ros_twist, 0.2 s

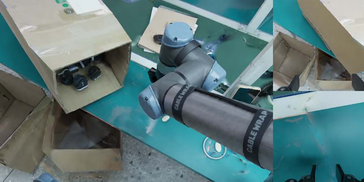R 465 -157 55, 0 0 -100, -67 -74 1, 36. L 368 361 419, 48 2 -88, 0 -100 -2, 88. Camera 97 -16 756, 47 -5 -88, -6 -100 3

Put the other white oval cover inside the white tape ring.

right_twist: {linear: {x: -0.142, y: -0.016, z: -0.035}, angular: {x: 0.00, y: -0.01, z: -0.48}}
right_gripper: {position: 0.036}
left_twist: {linear: {x: 0.000, y: 0.000, z: 0.000}, angular: {x: 0.00, y: 0.00, z: 0.00}}
left_gripper: {position: 0.088}
